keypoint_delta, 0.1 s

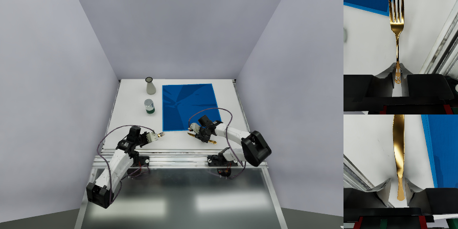R 234 956 343, -23 97 9, 36 0 93, 35. L -181 924 327, 50 75 43, 35 28 -89, 11. Camera 972, 0 86 50, 100 0 0

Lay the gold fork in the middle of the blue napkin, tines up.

R495503508500500506496500498 L529480525482487542484491519
